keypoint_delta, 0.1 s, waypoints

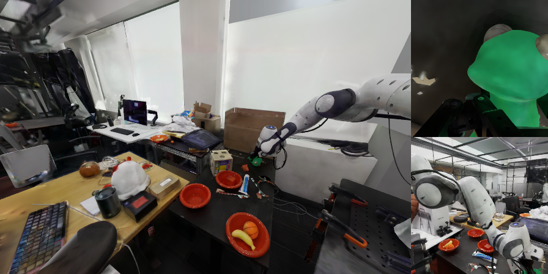R 425 581 942, -6 96 28, -99 -2 -16, 49. Camera 616, 0 37 93, 100 -1 0

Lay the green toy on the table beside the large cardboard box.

R497502502463501490542503502
